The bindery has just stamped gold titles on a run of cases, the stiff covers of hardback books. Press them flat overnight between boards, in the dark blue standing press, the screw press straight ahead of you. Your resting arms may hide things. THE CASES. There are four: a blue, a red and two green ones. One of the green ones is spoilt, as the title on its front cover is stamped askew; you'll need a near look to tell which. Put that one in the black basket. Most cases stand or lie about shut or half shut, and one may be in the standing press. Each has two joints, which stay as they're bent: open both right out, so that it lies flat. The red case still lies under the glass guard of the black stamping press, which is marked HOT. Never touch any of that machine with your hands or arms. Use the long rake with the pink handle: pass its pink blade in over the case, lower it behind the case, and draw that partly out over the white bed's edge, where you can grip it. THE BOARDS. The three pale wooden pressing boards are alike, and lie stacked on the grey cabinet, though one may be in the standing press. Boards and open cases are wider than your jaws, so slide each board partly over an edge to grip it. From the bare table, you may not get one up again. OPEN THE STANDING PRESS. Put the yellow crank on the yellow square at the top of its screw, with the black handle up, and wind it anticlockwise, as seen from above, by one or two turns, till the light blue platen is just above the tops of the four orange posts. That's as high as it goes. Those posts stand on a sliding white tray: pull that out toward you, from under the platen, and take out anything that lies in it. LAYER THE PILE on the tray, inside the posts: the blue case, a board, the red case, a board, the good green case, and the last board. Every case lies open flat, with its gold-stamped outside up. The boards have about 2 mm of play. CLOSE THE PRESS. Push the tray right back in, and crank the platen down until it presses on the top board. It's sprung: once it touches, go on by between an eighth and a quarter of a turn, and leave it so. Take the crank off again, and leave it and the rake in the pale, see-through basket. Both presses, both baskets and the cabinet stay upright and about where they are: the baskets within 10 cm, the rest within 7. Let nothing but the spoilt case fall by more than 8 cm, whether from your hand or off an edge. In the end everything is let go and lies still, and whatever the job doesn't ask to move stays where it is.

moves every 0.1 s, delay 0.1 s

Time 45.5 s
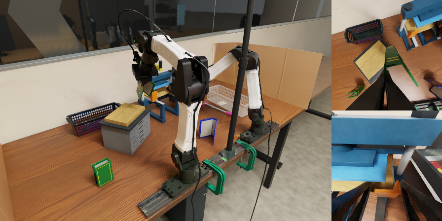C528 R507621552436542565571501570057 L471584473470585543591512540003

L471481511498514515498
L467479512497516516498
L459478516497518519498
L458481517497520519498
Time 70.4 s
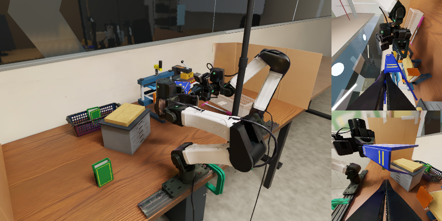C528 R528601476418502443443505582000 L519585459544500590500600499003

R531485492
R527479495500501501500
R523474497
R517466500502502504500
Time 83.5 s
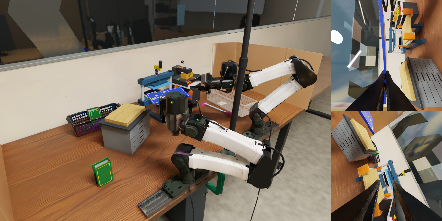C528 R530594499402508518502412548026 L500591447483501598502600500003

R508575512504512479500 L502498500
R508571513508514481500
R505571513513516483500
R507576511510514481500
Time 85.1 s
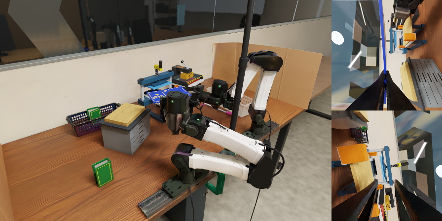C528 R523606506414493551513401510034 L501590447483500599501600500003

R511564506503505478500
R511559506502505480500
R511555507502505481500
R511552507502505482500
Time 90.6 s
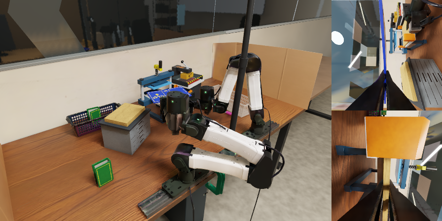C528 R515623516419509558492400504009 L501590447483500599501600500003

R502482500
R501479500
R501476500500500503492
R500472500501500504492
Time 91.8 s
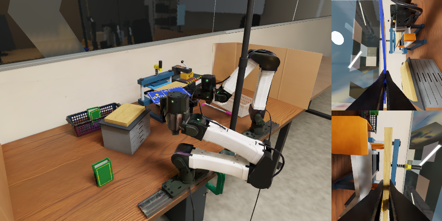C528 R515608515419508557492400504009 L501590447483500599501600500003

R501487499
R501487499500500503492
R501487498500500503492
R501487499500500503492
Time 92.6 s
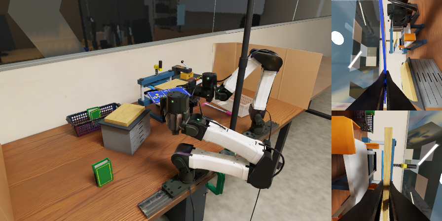C528 R515604515418506557495400503009 L501590447483500599501600500003

hold
hold
R508493499499497498492 L494497499500497502498
R517486500499495495492 L489494498501493504498
R525480505499492498492 L485490512502491503498
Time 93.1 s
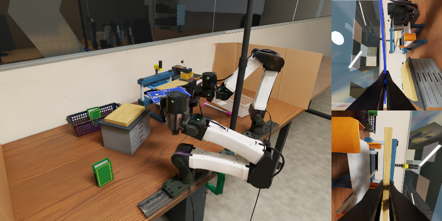C528 R517605515418510556491401505009 L500590447483500598500600500003

R529481511499491500492 L482488526503489501498
R530494512498490497492 L475490534503486498498
R530505509497488495492 L472499534501478495498
R530510508497486494492 L478507534500477494498
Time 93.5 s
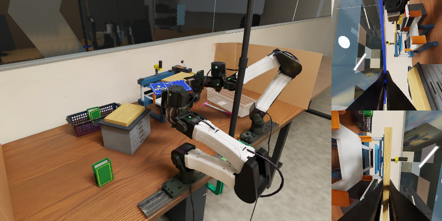C528 R527594519415510551492400506009 L502585457485494599496600506003

R529512507497485494492 L487511534500477494498
R519514501498487495492 L483515523498478495498
R519514500499487495492 L485523523495479495498
R523515504498487493492 L491522527496482496498
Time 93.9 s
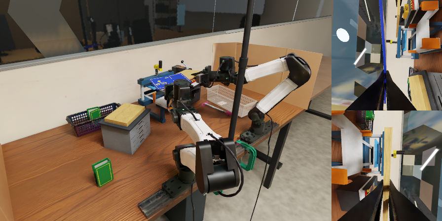C528 R536591524411512544490401507009 L502583468474491596499600509003

R529512509498488494492 L500525535496485496498
R519507503499488496492 L498525525495487496498
R518500502500487498492 L499523524495488497498
R521496506501488498492 L502516527497488497498
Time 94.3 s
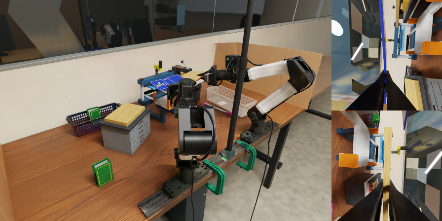C528 R545594528409518537485402511009 L504589479463495593500600506003

R526491511502488499492 L507514534497489497498
R519491506503488499492 L504513527497490497498
R519492507503488499492 L504509526499490497498
R522495512503489497492 L506504530501490497498
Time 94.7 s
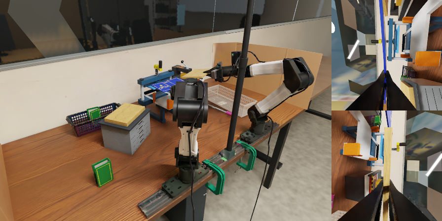C528 R554590533407520532483402510009 L507595490456500590501600501003

R527495519503491497492 L510509537500490497498
R520495514505491498492 L508510527499492497498
R509497505505492500492 L507512525500493497498
R502502499503493500492 L507512525501494497498
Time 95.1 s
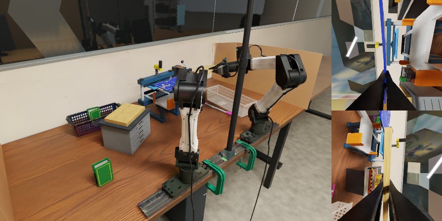C528 R562587539407522528480402509009 L510598501449501586501600499003

R501505499501495500492 L509515527501496497498
R501506502500497500492 L509515522500497498498
R501506503 L506514514500498498498
R502507504 L503514509
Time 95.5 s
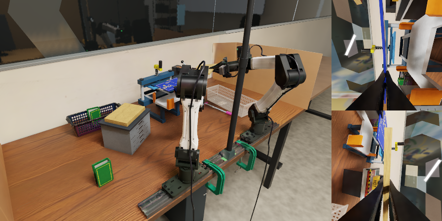C528 R562587537405521525480402505009 L511602509445502584502600499003

R501505503 L501515506
R501503501 L501514505500499498498
L502514504
L502512504499499499498
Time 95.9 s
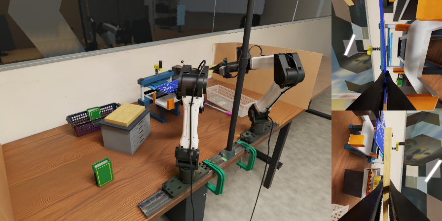C528 R562588538405521524480402505009 L512606510445502583502600498003

L502512503
L501513503
L501510503
L501509502
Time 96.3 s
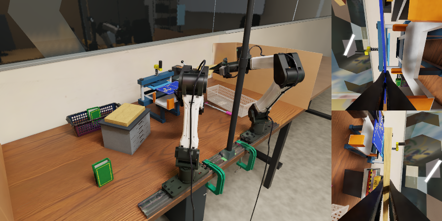C528 R562588538405521523480402505009 L512608511445503583502600498003

L501506501
L501505501
L501505501
L501504501
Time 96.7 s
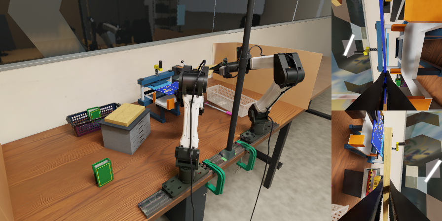C528 R562588538405521523480402505009 L512609511445503583502600497003

L501502501
hold
hold
hold
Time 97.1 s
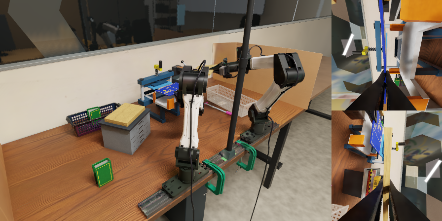C528 R562588538405521523480402505009 L512610511444504583502600497003

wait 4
L503502500500502499498
L505504501500503499498
L507506502501504499498
L508508502501505499498
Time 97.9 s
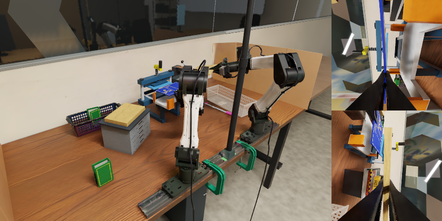C528 R562588538405521523480402505009 L512610511444503583503600499003

L507509501499505500498
L506508500498505500498
L505507499498504500498
L504507498498503500498
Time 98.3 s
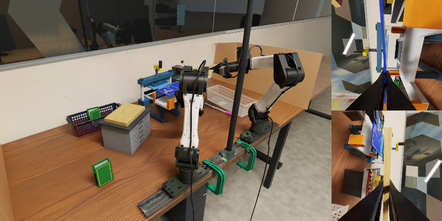C528 R562588538405521523480402505009 L513610512446502584504600501003

L504507498498503500498
L504507498497503500498
L503507497497502501498
L502506497
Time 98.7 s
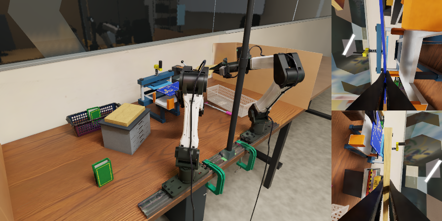C528 R562588538405521523480402505009 L513610512447502585505600500003

L501503498
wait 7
L497498498500497501498
L494497497500495502498
L494497497500495502498
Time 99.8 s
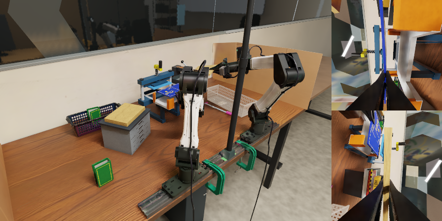C528 R562588538405521524480402506009 L514612512448504585504600498003

L494498498500496501498
L496497499501497501498
L497497499
L497498499
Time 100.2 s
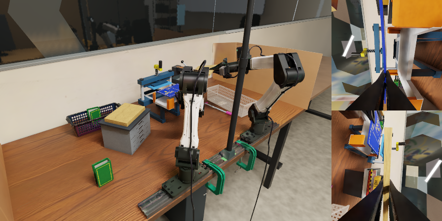C528 R562588538405521524480402506009 L513612512446503584502600497003

L497498500
L498499500
hold
hold
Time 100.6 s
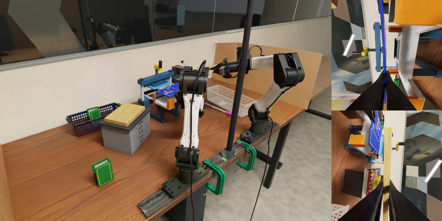C528 R562588538405521524480402506009 L513611511445502583502600498003

hold
hold
hold
L500504501
L500507501
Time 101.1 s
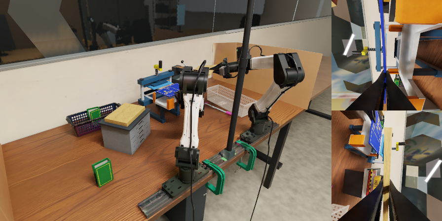C528 R562588538405521524480402506009 L512611511444502583502600499003

L500510501
L500512500
L500510500
L500510499
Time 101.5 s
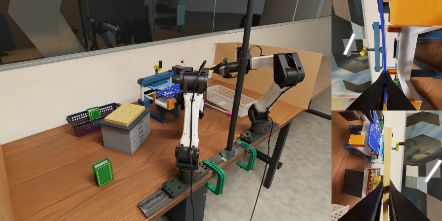C528 R562588538405521524480402506009 L512613512444501583502600500003

L500511498
L499511498
L499510498
L499508497
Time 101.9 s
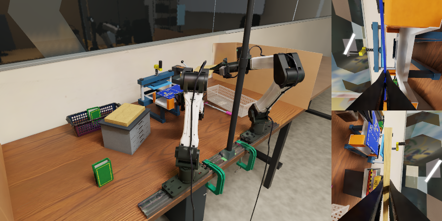C528 R562588538405521524480402506009 L513615512444501583502600500003

L499506497
L499506497
L499506497
L500505498
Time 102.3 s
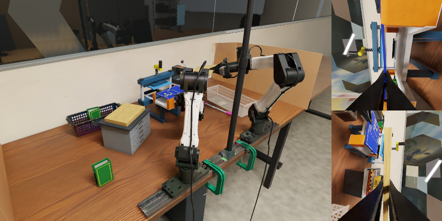C528 R562588538405521524480402506009 L513616512444502583502600500003

L500503499
hold
hold
hold
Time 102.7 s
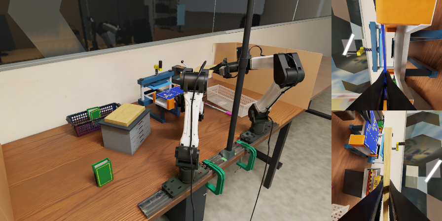C528 R562588538405521524480402506009 L512616511444502583502600499003

hold
L499505500501500499498
L498510501503500499498
L499514501
L500516501498500500498
L500511500
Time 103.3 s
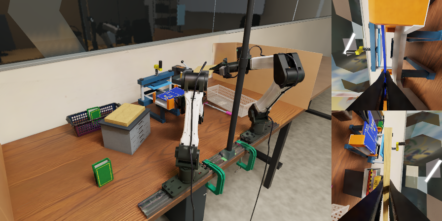C528 R562588538405521524480402506009 L512620512445501583502600501003

L500507500
L500508500499500500498
L500510501
L500508501
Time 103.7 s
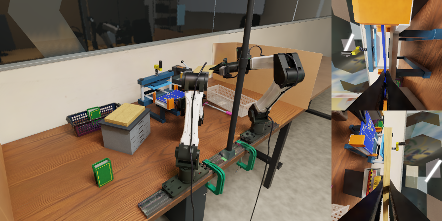C528 R562588538405521524480402506009 L512623512445502583502600499003

L500504501
hold
hold
hold
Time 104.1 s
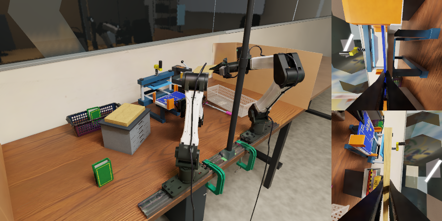C528 R562588538405521524480402506009 L512625512444502583502600498003

L498497499501499500523
L496495498502498499523
L504499488500497500515
L512504479497497500500
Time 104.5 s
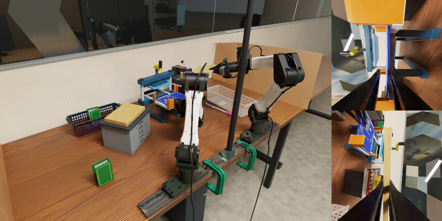C528 R562588538405521524480402506009 L512624511444502583502600499025

L520505472495499500500
L524499471495501499500
L511479473496500490500
L498463476497498481500
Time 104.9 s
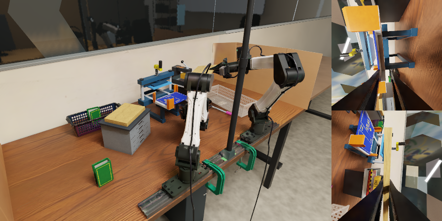C528 R562588538405521524480402506009 L519630503446512583498599485025

L491444480505496472500
L490438486512495467500
L495450498514496472500
R501498505502502499492 L496452501514496472506
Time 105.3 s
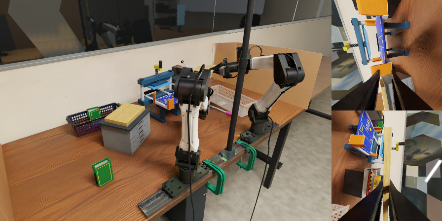C528 R562588538405521524480402506009 L516620494446530579516595474025

R501496510505505499492 L494456498508496471506
R488497503506508502492 L493453497508496471505
R474499494505511505492 L495448502512496471500
R466505484500512506492 L497456502510497473500
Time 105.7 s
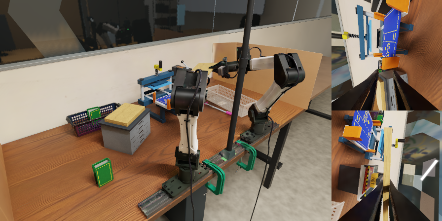C528 R560587539406517529481402498009 L513611491450543575539589475032

R467505484497515507492 L497463501508497475500
R469506488496517507492 L497464500507498476500
R470507490496518508492 L497463500507498476500
R483504499496516505492 L499468501507498482500
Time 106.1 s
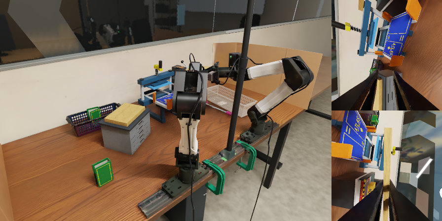C528 R546589530406510534488401497009 L510604490457554573558578476033

R484506500496516504492 L500468502507499482500
R478508496497516505492 L498470500505499482500
R470510488498514506492 L495467500505498480500
R480510495497513503492 L499471501505499484500
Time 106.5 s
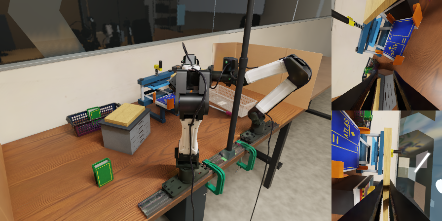C528 R537590525409504542495400499009 L508599489465561571570567478033

R482511497497514502492 L500475502504499484506
R478508493499513504492 L499478501502499483506
R471510486499512504492 L496477502502499482500
R479511491498511502492 L498478503503499484500
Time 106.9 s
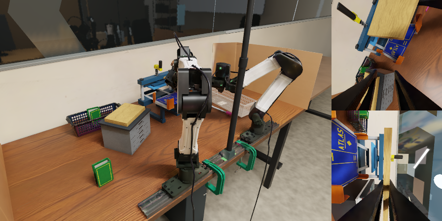C528 R527594520413501548499400500009 L506594489471566570580556480038

R480512494499510502492 L499479503503500483500
R477510493500508505492 L498479503502499481500
R474514490500505503492 L497478503502499480500
R480521496500504500492 L497476505502499477500
